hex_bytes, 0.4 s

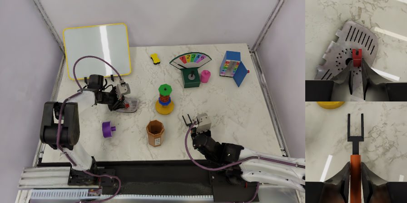R 161 894 340, -25 51 82, 96 -1 30, 18. L -174 916 509, 70 66 27, 35 1 -94, 13. Camera 963, -3 87 50, 100 3 0

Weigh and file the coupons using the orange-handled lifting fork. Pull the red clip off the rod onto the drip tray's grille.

800800800803804806FF08008057FC7FE809807FFF
